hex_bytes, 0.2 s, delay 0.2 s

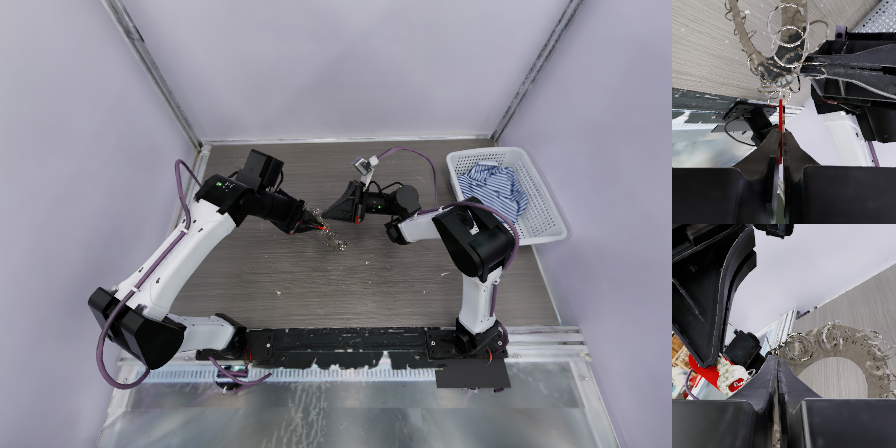R -41 640 398, -97 -23 -4, -19 65 73, 2. L -63 611 348, 51 82 26, 50 -53 68, 3. Camera 856, -2 87 49, 100 3 0

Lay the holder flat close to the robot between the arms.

7F47FB802800803809FFF7FC8028037FE8097DEFFF
